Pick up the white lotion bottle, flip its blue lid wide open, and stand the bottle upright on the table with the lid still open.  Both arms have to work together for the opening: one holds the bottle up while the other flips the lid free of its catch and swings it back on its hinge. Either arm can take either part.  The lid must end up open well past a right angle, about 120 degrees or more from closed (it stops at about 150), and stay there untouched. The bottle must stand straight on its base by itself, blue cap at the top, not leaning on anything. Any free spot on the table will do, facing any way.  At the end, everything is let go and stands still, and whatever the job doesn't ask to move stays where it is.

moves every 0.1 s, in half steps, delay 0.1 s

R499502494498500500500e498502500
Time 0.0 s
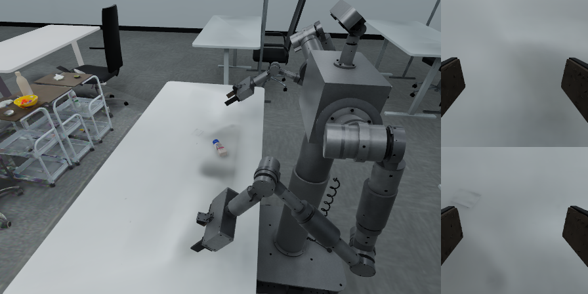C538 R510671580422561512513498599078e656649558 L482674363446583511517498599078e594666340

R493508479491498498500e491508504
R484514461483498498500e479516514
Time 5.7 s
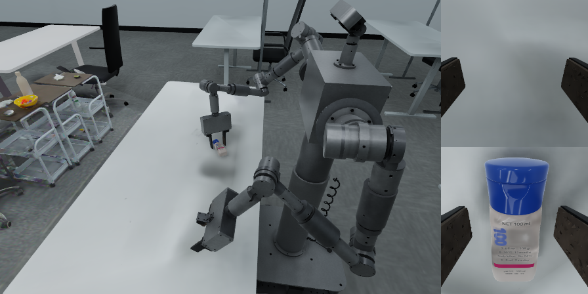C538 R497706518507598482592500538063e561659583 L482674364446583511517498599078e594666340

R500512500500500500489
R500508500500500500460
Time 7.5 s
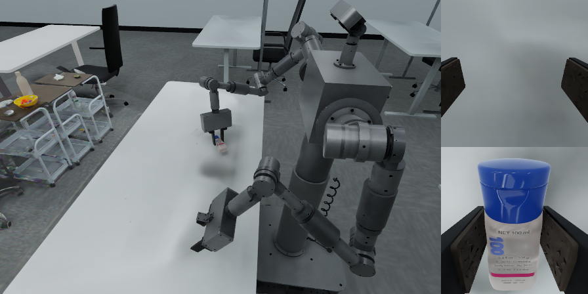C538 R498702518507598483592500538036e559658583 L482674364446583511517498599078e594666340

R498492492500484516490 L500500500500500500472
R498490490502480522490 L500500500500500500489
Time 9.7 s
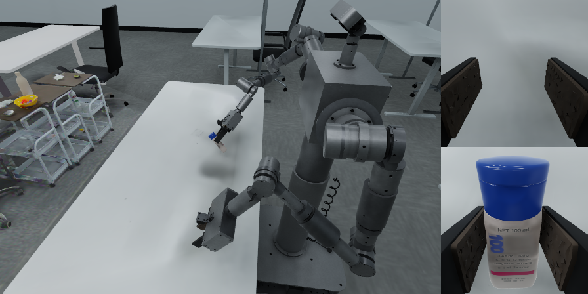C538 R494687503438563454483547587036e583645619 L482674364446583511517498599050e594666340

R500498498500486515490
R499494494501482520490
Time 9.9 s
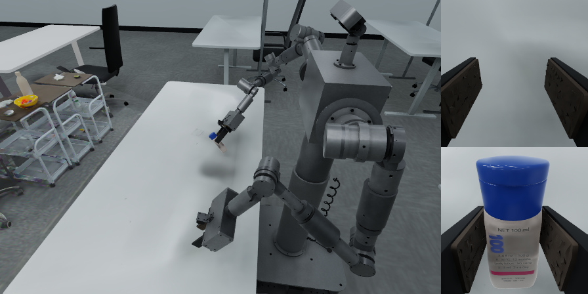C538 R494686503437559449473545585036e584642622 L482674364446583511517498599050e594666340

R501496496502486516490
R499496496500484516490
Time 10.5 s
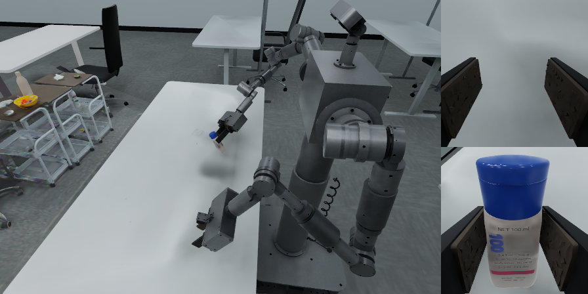C538 R494685501437547438450536579036e584636628 L482674364446583511517498599050e594666340

R500496498500484516490
R500496498501488512490
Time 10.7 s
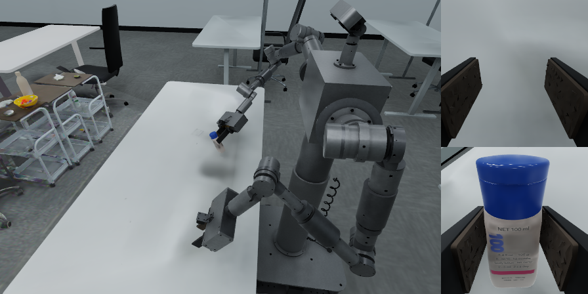C538 R494685500438543434443533575036e583634629 L482674364446583511517498599050e594666340

R500498498501488512490
R500496498501484518490
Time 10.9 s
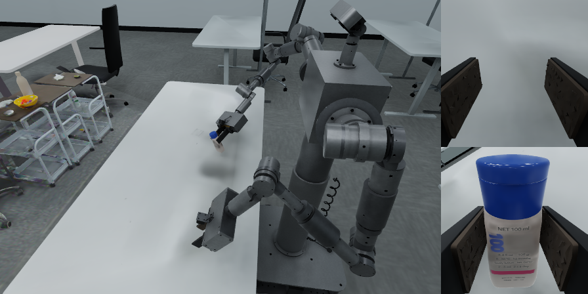C538 R494684500439540432438530573036e581632630 L482674364446583511517498599050e594666340

R501496498501484518490
R500498498501482520490
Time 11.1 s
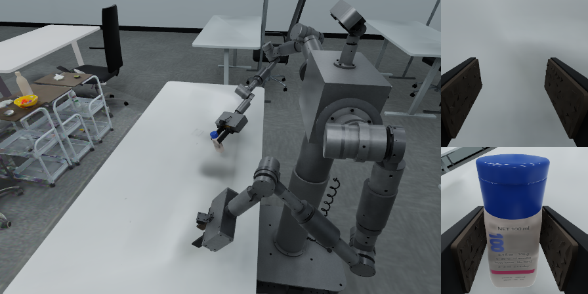C538 R494684500440536428432525569036e580630631 L482674364446583511517498599050e594666340

R501496496502478524490
R501498498502484516490
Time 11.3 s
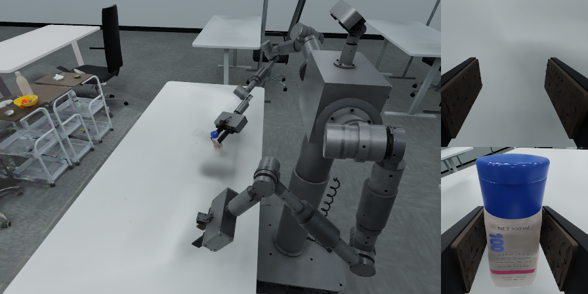C538 R494683499444531424425518563036e578628632 L482674364446583511517498599050e594666340

R500500498502484516490
R499496496502478524490
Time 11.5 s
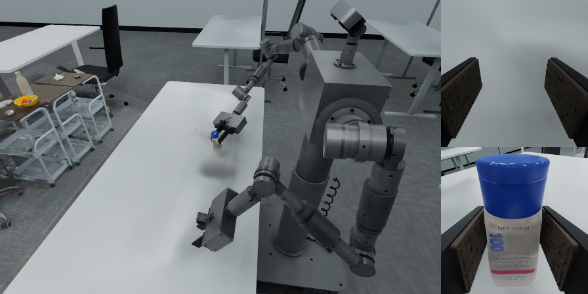C538 R494683499447528420420514558036e575626633 L482674364446583511517498599050e594666340

R500496498500478525490
R500500498501480520490
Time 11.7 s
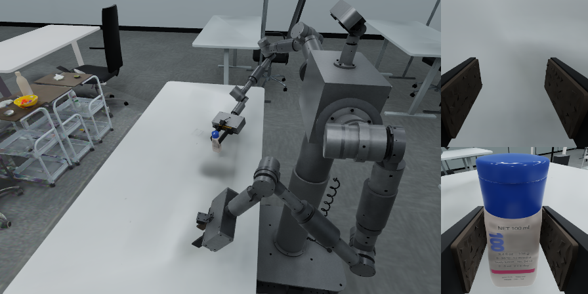C538 R494683499450525417416507553036e573625633 L482674364446583511517498599050e594666340

R500502500501490510490
hold
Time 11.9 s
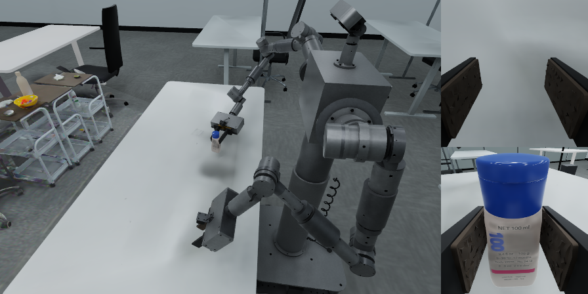C538 R494683499454522414412501547036e571624633 L482674364446583511517498599050e594666340

hold
hold
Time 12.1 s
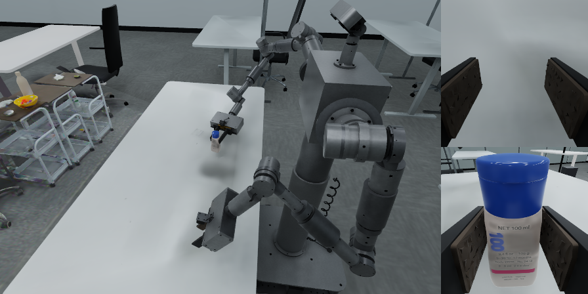C538 R494683499454522414412501547036e571624633 L482674364446583511517498599050e594666340

hold
L495504514500504500500e494502501
L484512552502518500500e474508505
L473522602506536499500e449514511
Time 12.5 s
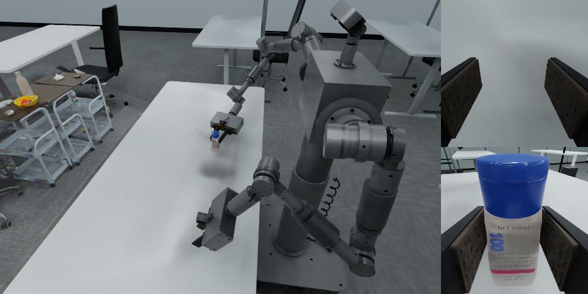C538 R494683499454522414412501547036e571624633 L481675368447584514522497597050e591667341

L467526651508552498500e424518517
L468522690508566500500e401518525
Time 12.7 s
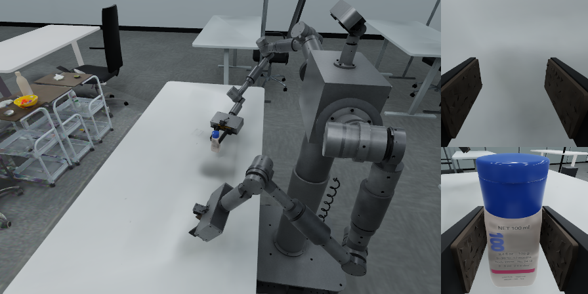C538 R494683499454522414412501547036e571624633 L478679384452584527541494591050e584668342

L475516715509574502500e384512532
L489508730509580504500e372506541
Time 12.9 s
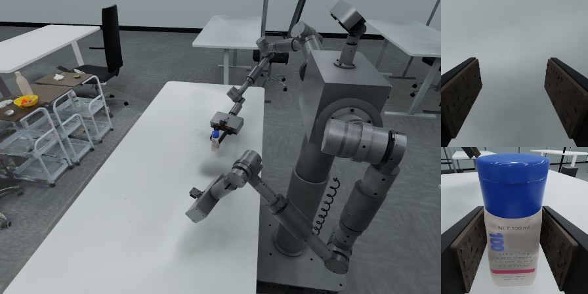C538 R494683499454522414412501547036e571624633 L475682407462583542565491576050e573669346

L506496734510586506500e364496549
L522488723510586506500e361482554
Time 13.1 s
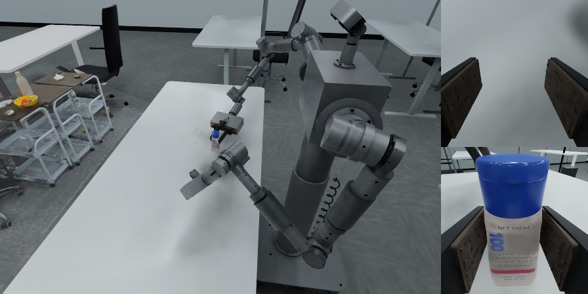C538 R494683499454522414412501547036e571624633 L476682432477581555586490551050e559669350

L534476712510584508500e361470561
L542468687510578508500e368458565
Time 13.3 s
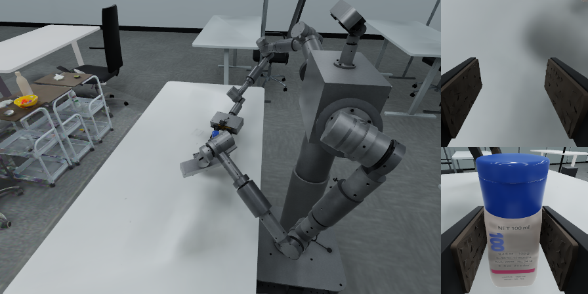C538 R494683499454522414412501547036e571624633 L478681450490579561596491528050e548667355

L546464662510572506500e379448566
L543460636510564508500e392442563
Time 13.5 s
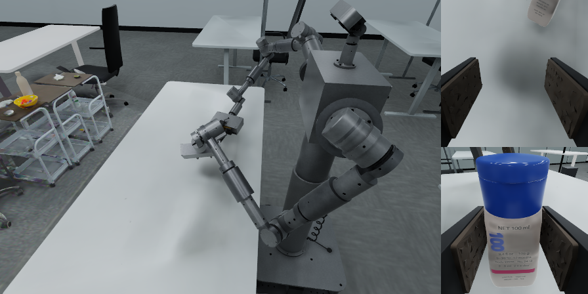C538 R494683499454522414412501547036e571624633 L485678473511576565599493492050e532661363

L539458610510554508500e410440558
L531458587507542504500e425440552
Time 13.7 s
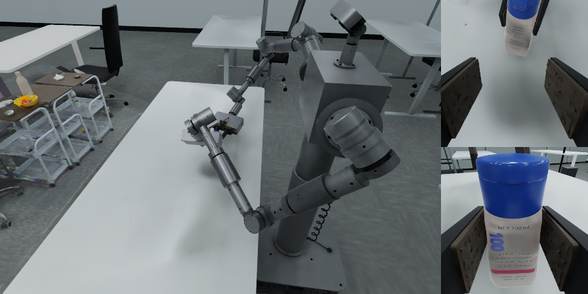C538 R494683499454522414412501547036e571624633 L489674485523573564595496471050e522655370

L522462569507532502500e439446545
L514470548505524503500e459460533
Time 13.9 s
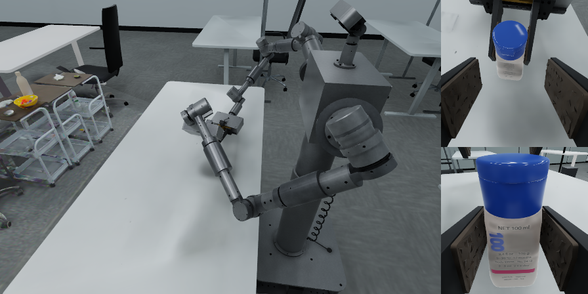C538 R494683499454522414412501547036e571624633 L491671491528572563592497461050e517651373

L509480527503514503500e476476521
L502492510e493492506
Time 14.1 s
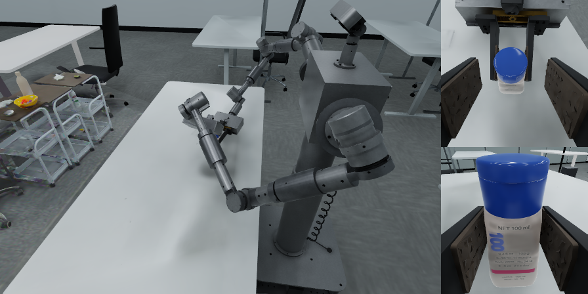C538 R494683499454522414412501547036e571624633 L492667496533572561588500453050e512646377

hold
hold
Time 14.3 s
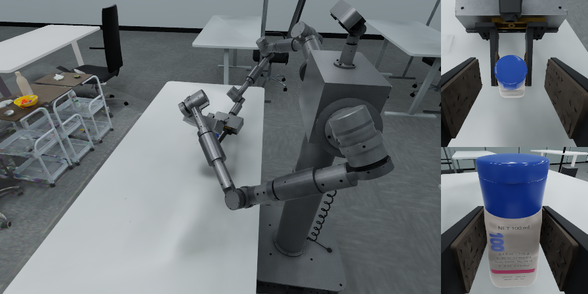C538 R494683499454522414412501547036e571624633 L493667496533572561588500453050e512646377

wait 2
L502508508500500500495
L504516517500500498495
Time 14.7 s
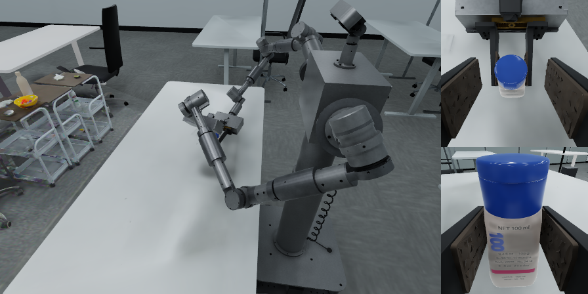C538 R494683499454522414412501547036e571624633 L492668496533572561588500453048e512646377

L507518519501500498495
L509518518502500500495
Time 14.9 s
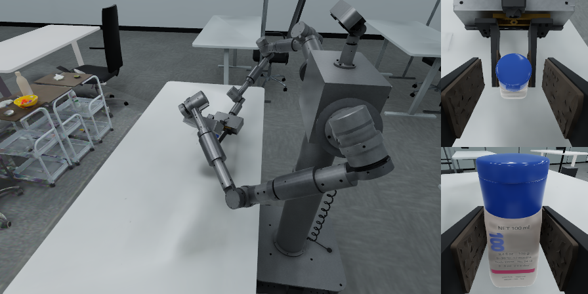C538 R494683499454522414412501547036e571624633 L493670499533571562588499453044e513646379

L508518516
L508516514
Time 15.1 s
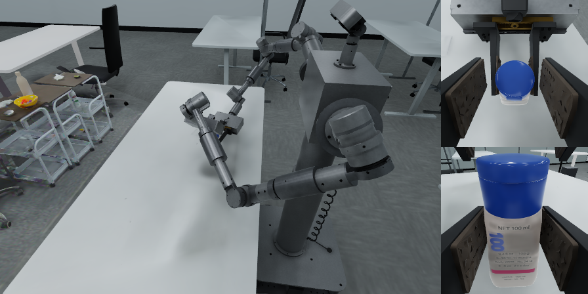C538 R494683499454522414412501547036e571624633 L494671500533571562588500453042e513646379

L507512511
L503506505500500500495
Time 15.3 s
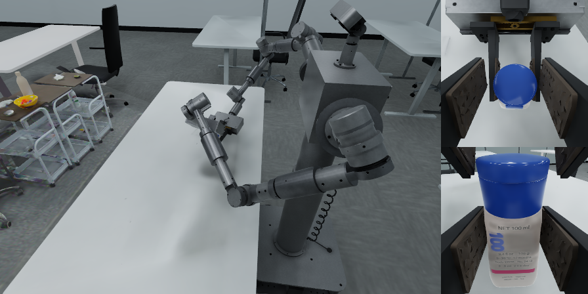C538 R494683499454522414412501547036e571624633 L494673502533571562588500453041e514647380

L500502502500500500495
L500500500500500500495
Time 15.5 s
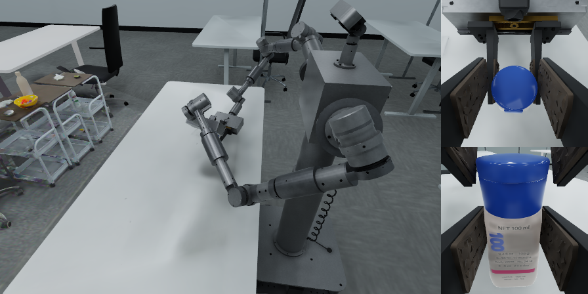C538 R494683499454522414412501547036e571624633 L495673502533571562588499453037e514647380

L500500500500500500495
L500500500500500500495
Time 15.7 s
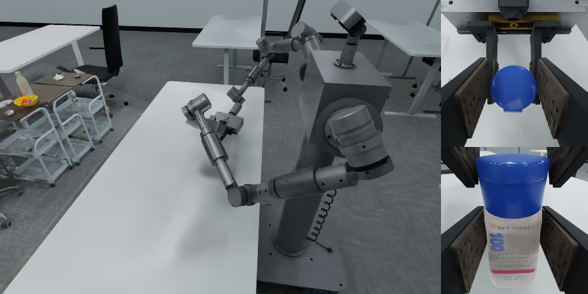C538 R493683499454522414412501547036e571624633 L495673502533571562588499453034e514647380

L500500500500500500495
L500500500500500500495
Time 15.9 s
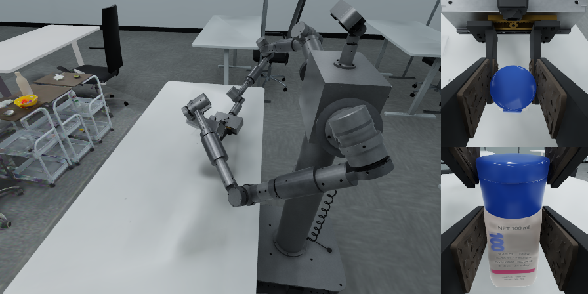C538 R493683499454522414412501547036e571624633 L495673502533571562588499453033e514647380

L500500500500500500495
L500488500504500499509
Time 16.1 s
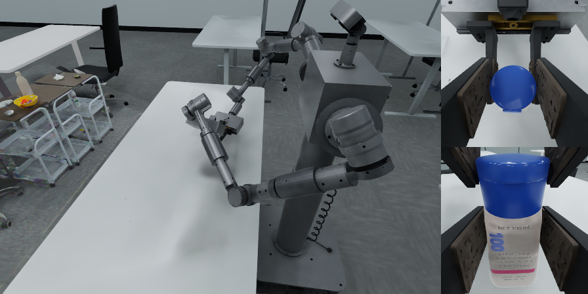C538 R493683499454522414412501547036e571624633 L495673502533571562588499453033e514647380

L500476498507500496500
L497476495509500496500
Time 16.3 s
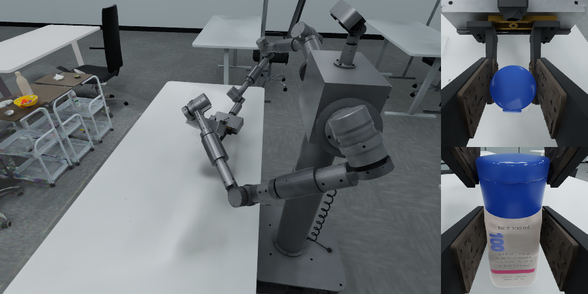C538 R494682499454521414412501547036e571624632 L495672502534570563588499453034e514647380

L496478493511500495500
L493484489511500493500
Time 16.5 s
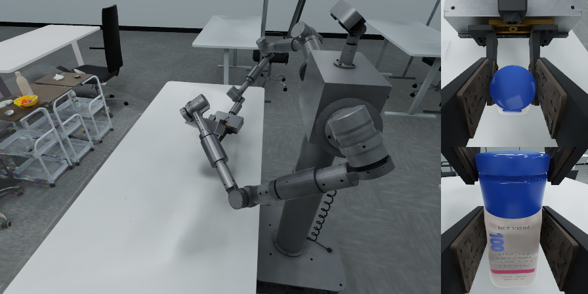C538 R494681498454520413412501547036e571624632 L495671501535568565588499453034e515648379

L492488484511500493500
L489494480511500495500
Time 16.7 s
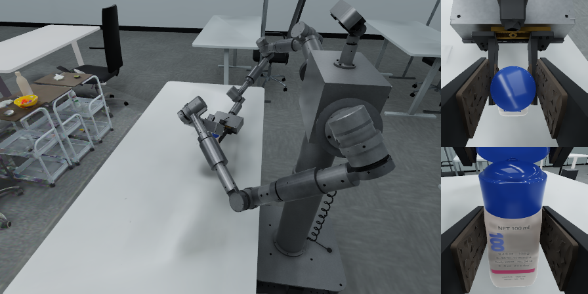C538 R494681498454520413412501547036e571624632 L494669500537564568588499453034e516649377

L488500476511500495500
L488506476509500496500
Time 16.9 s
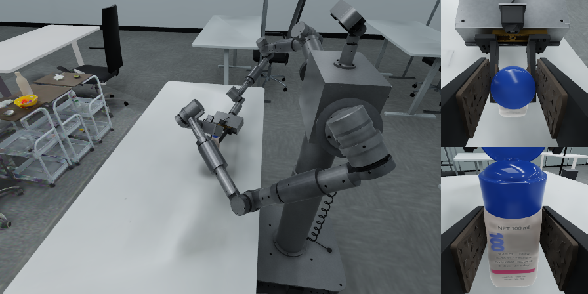C538 R494681498454520413412500547036e571624632 L493668498539558571588499452034e517651375

L488512476509498496500
L492510486505498497500
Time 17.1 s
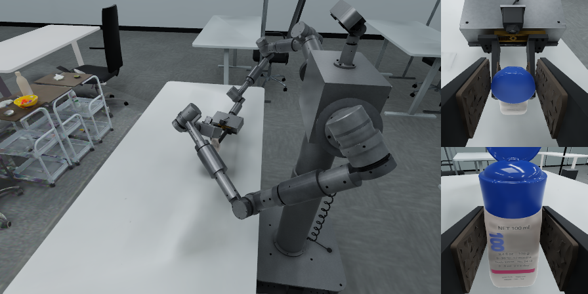C538 R494682498454521414412500547036e571624632 L492668496540556573588500453034e518652373

L493514489505500497500
L493520487509500496500
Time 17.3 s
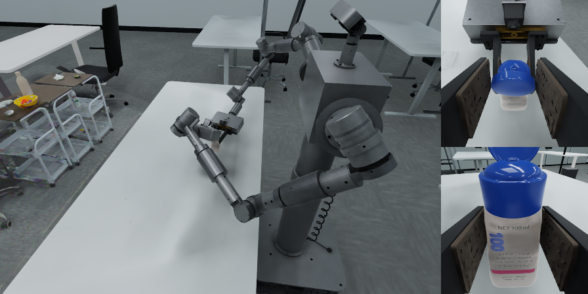C538 R494682498454521414412500547036e571624632 L491669495540553575588500453034e519653372

L495526487509500494500
L495528489509500494500
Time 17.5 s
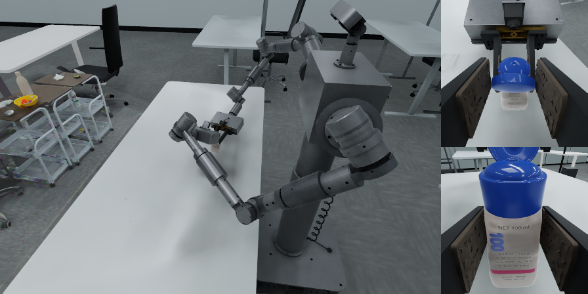C538 R494683499454522414412501547036e571624632 L491671494541549577588500453034e521654371

L496518493505500497500
L500516498505500497500
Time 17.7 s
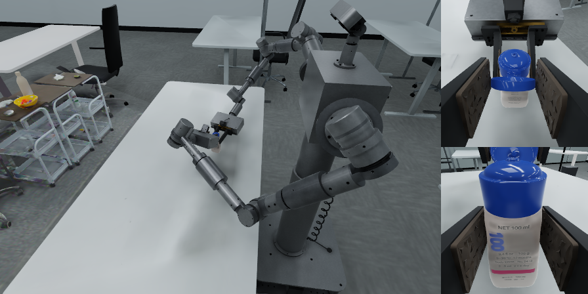C538 R494684499454522414412501547036e571624632 L490673493542546578588500453034e522655370

L500518500507500496500
L502512500505500497518
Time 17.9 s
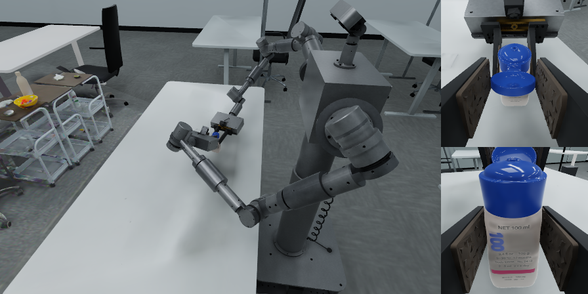C538 R494684499454522414412501548036e571624632 L490674493543543580588500453034e523656370

L501504498501500498518
L500502498500500500505
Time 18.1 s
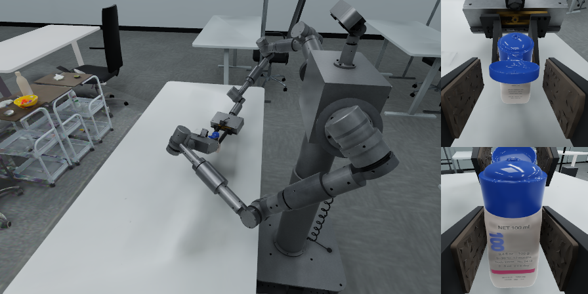C538 R494683499454521414412501547036e571624633 L490676492543543580588500453050e523656370

hold
hold
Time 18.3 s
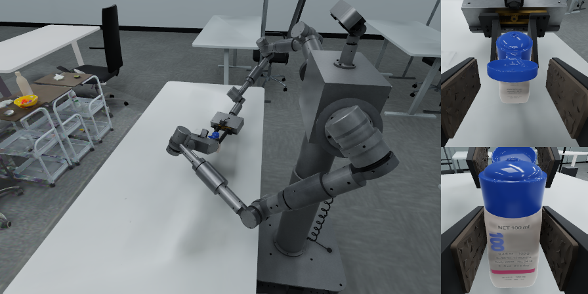C538 R494683499454522414412501547037e571624632 L490677492543543580588500453052e523656370

hold
L492486486500500500526
L484470469500500500525
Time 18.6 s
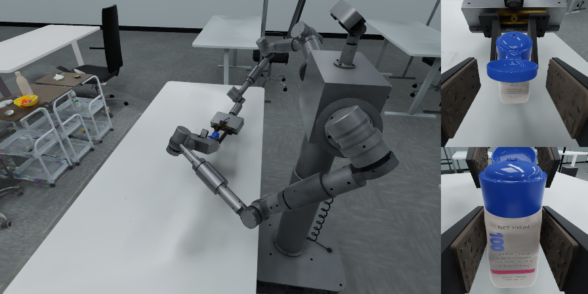C538 R494683499454522414412501547037e571624633 L490675491543543579588500452070e523656369

L474460455500498500508
L470454446
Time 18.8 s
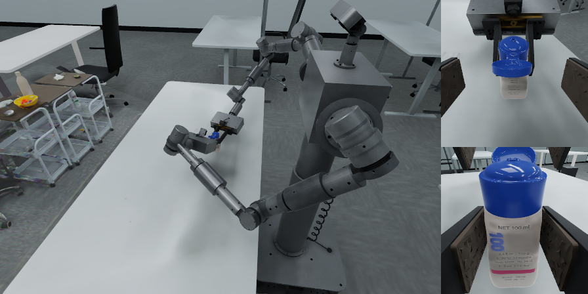C538 R494683499454522414412501547037e571624633 L488672488543543580588500453078e522656367

L481472468
L496494493
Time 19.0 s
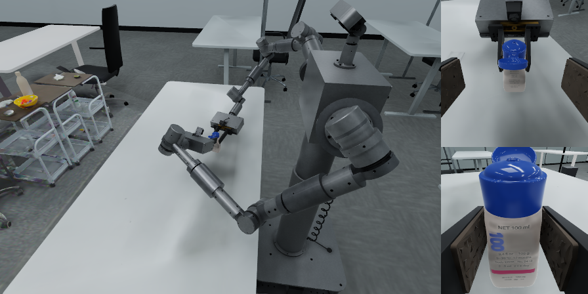C538 R494683499454522414412501547037e571624633 L484667482542543580589500454078e520655364

hold
hold
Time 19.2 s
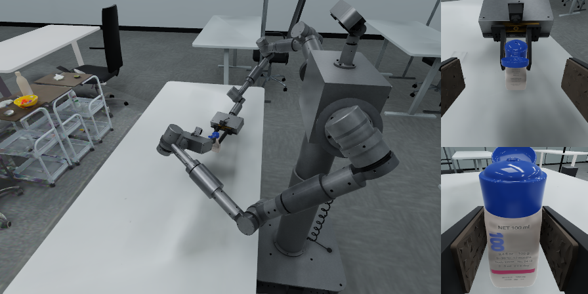C538 R494683499454522414412501547037e571624632 L484667482542543580589500454078e520655364

hold
R500510500
R500518500
R500520500
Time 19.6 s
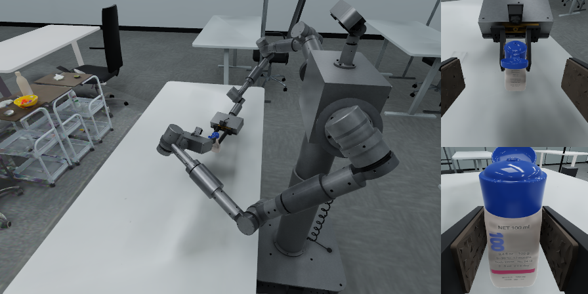C538 R493684499454521414412501547037e571625632 L484667482542543580589500454078e520655364

R500518500
R500516500
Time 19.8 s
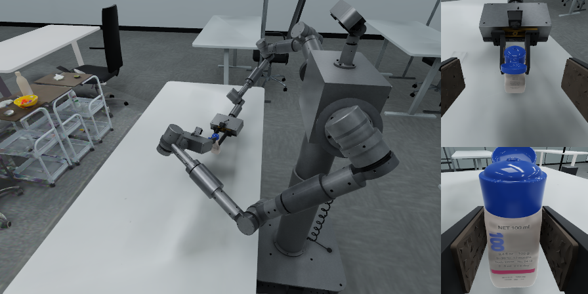C538 R494687499454522414412501547037e572626631 L484667482542543580589500454078e520655364

R500514500
R500510498
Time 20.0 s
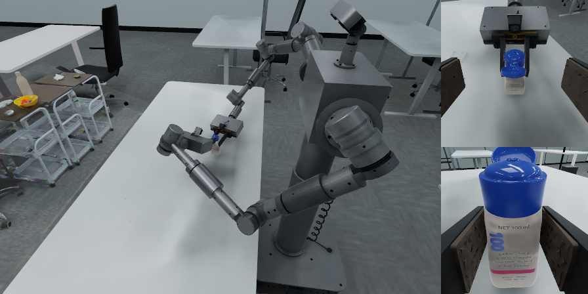C538 R493688499454522414412501547037e572627631 L484667482542543580589500454078e520655364

R500510498
R502510500e511514495
